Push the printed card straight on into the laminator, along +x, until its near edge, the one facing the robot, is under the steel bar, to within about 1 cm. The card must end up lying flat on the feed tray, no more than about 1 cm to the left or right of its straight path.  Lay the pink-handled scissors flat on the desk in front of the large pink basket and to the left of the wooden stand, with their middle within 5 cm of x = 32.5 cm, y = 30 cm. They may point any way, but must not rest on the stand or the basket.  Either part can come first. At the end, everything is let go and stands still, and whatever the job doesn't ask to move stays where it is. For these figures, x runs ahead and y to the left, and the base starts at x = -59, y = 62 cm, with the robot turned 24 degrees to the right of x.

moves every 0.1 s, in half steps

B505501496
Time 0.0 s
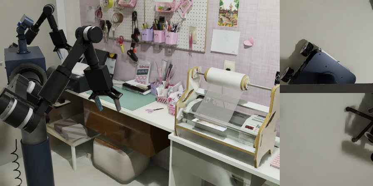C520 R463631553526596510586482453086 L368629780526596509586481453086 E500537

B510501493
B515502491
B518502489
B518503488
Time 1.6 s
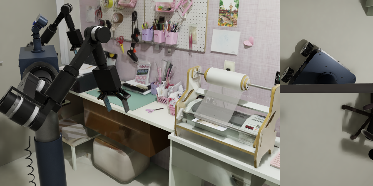C520 R472631551527596508582482446086 L396629785527596507582481446086 E500537

B518503488
B518503489
B518503488
B518503488
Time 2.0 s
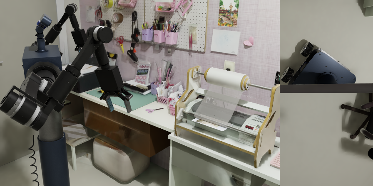C520 R475631550527596508581482444086 L404629786527596507581481444086 E500537

B518503488
B518503488
B518503489
B518503489
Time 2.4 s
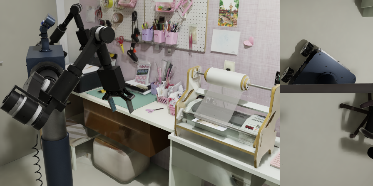C520 R477631549527596507580482443086 L412629787527596506580481442086 E500537

B518503488
B518503488
B518503488
B518503488
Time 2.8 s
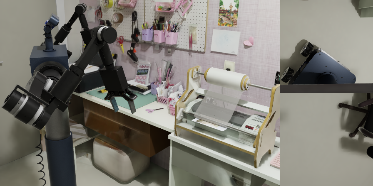C520 R479631549527596506578482441086 L420629788527596505578481441086 E500537

B518503489
B519503489
B519503489
B519503488
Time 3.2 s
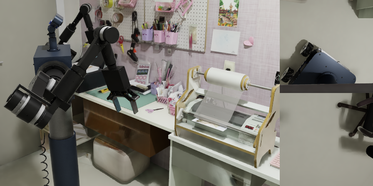C520 R482631548528596506577482439086 L427629789527596505577481439086 E500537

B518503488
B518502488
B518502488
B518502488
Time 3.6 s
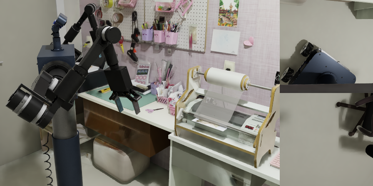C520 R484631547528596505576482437086 L435629789528596504575481437086 E500537

B518502488
B518502488
B519502488
B519502489
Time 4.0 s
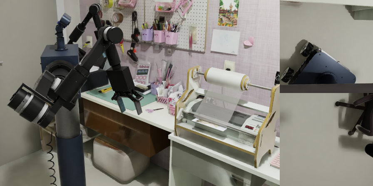C520 R486631546528596504574482435086 L443629789528596504574481435086 E500537

B519502489
B518502489
B518502488
B518502488
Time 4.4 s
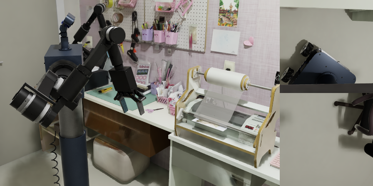C520 R489631546528596504573482434086 L451629789528596503572481434086 E500537

B518501488
B519501488
B519501488
B519502488
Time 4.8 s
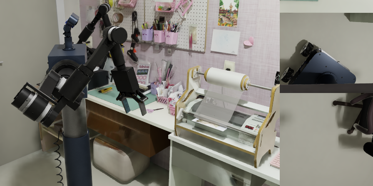C520 R491631544528596503571482432086 L459629789528596502571481432086 E500537

B519502489
B518502489
B518502489
B518502488
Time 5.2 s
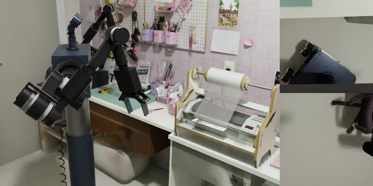C520 R493631543528596503570482431086 L467629789528596502569481431086 E500537

B518502488
B519502488
B519502488
B519502488
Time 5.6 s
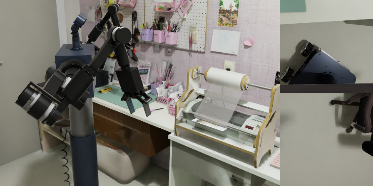C520 R496631542528596502568482429086 L475629788528596501568481429086 E500537

B518502488
B518502488
B518502488
B518501489
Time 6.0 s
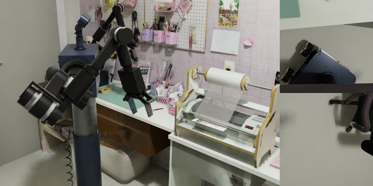C520 R498631541528596501566482427086 L482629787528596500566481427086 E500537

B519501489
B519502489
B519502488
B519502488
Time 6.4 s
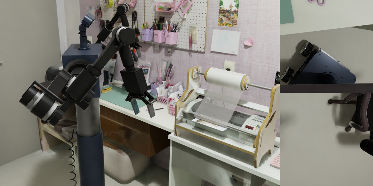C520 R500631540528596501565482426086 L490629786528596500564481426086 E500537

B514501491
B508501495
hold
hold
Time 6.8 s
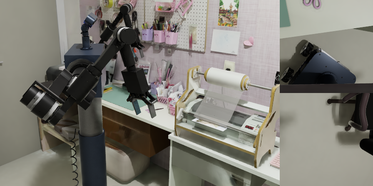C520 R501631539528596500564482425086 L494629786528596499563481425086 E500537

hold
hold
R514504516502500498500
R527508533506498496500
R547512557508496496500
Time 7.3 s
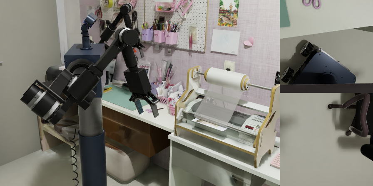C520 R505632544530595503563482425086 L495629786528596499563481425086 E500537

R562516575510496494500
R570518585512496492500
R574520587514496492500
R576522589514494492500
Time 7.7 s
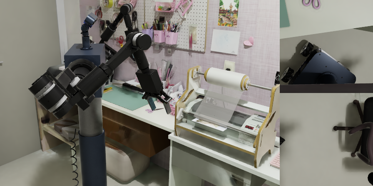C520 R521635562536592513565486425086 L495629785528596499563481425086 E500537

R574522591514494492500
R574520591514496492500
R574520591512496492500
R574520591512494492500
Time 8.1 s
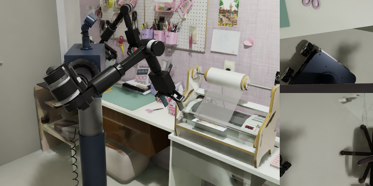C520 R537639582541588524567490426086 L495629785528596499563481425086 E500537

R576520593514494492500
R574522591514496492500
R574522593514494492500
R574522593512494492500
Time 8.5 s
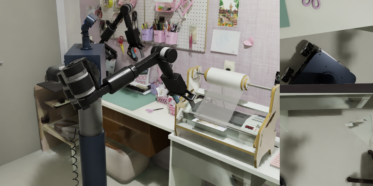C520 R552642599545583534568493427086 L495629785528596499563481425086 E500537

R574520591514496492500
R574522591514496492500
R576522593514494492500
R572520593512494492500
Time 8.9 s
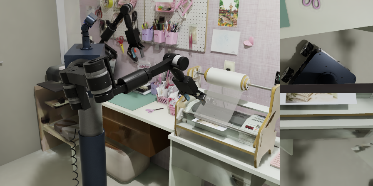C520 R571647621549575545571497429086 L495629785528596499563481425086 E500537

R572520593514496492500
R563520583512496494500
R553518569510496496500
R535510547506498496500
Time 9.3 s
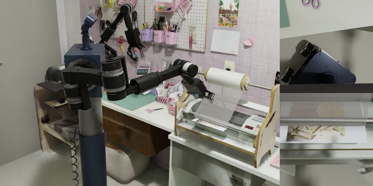C520 R584650636551569552572499431086 L495629785528596499563481425086 E500537

R519508528504498498500
R510504514
R502502504
hold
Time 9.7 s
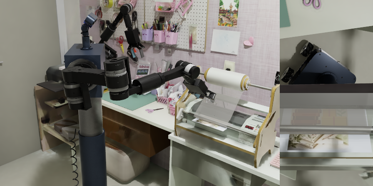C520 R586651639551568553573499432086 L495629786528596499563481425086 E500537

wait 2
R498524502
R498548502
R498582502
R498608504
